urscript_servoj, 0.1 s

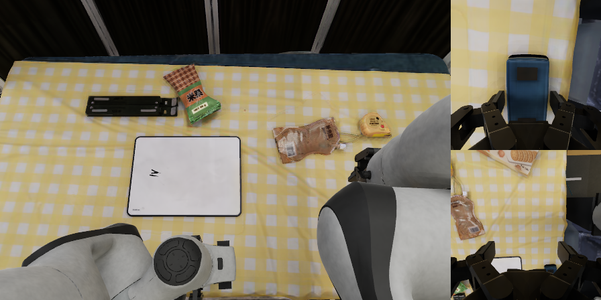R joints 0 -40 -1 -154 -1 113 46, 332 -256 308, 1 0 -100, -100 3 -1, 85. L joints -10 4 -29 -170 13 173 -12, 229 33 26, -1 0 -100, -100 -9 1, 62. Camera 207 -50 858, 37 3 -93, 4 -100 -2
servoj([-0.0020, -0.7052, -0.0138, -2.6791, -0.0112, 1.9807, 0.8035]) # right
rq_move(0) # right
servoj([-0.1784, 0.0650, -0.5141, -2.9602, 0.2251, 3.0109, -0.2154]) # left
rq_move(69) # left

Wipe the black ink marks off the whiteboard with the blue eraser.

servoj([-0.1685, 0.0495, -0.5380, -2.9633, 0.1760, 3.0020, -0.1798]) # left
rq_move(192) # left
